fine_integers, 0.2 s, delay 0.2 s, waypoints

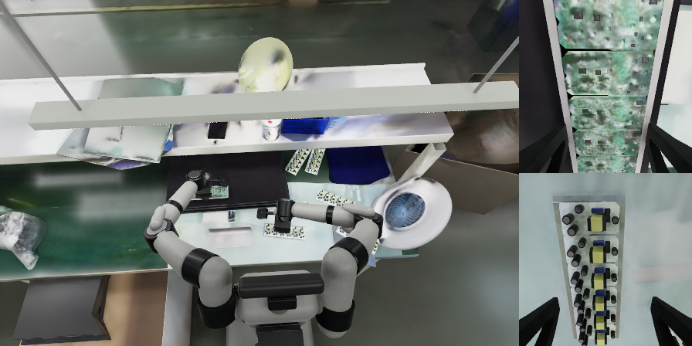R 352 -74 60, 0 1 -100, 98 -18 0, 74. L 514 255 88, -1 -1 -100, -100 -1 1, 62. Camera -114 50 1323, 50 -3 -87, -7 -100 0
35236,-7360,6018,-24087,-20019,-107,7401,51398,25465,8794,22220,-22090,-7,6219

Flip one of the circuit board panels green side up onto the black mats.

35374,-7593,5837,-24208,-20087,-94,7546,51512,25696,8638,22266,-21989,84,5873
